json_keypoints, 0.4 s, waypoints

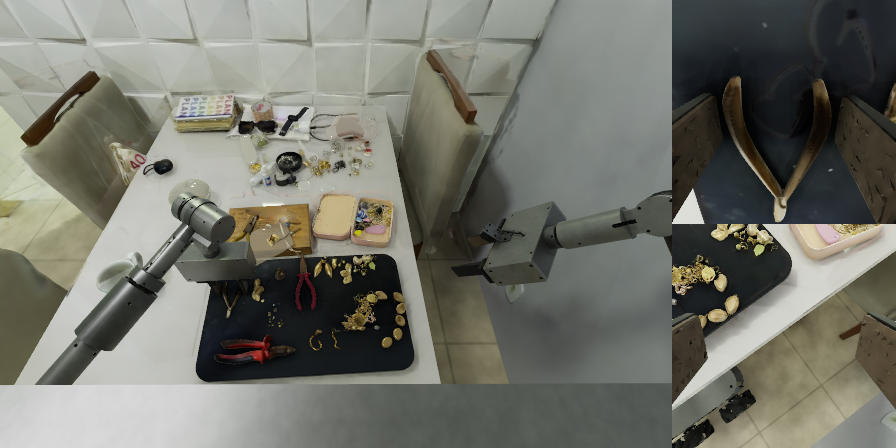R 439 -266 170, 33 47 -82, 82 -58 0, 78. L 449 259 12, 0 0 -100, 5 -100 0, 58. Base. Head 0 52. Camera 85 1 720, 62 0 -78, 0 -100 -1
{"right": {"points": [399.4, -322.6, 267.9, 399.1, -237.7, 170.0, 479.3, -294.1, 169.9]}, "left": {"points": [449.2, 258.5, 132.5, 450.6, 220.1, 12.3, 446.8, 297.7, 12.6]}, "base": [0.0, 0.0, 0.000], "head": [0.000, 0.900]}

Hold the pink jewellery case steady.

{"right": {"points": [399.5, -322.6, 268.2, 399.1, -237.8, 170.1, 479.4, -294.1, 170.1]}, "left": {"points": [447.1, 259.4, 137.4, 448.0, 218.4, 17.1, 444.1, 302.1, 17.7]}, "base": [-0.1, 0.0, -0.001], "head": [0.000, 0.899]}
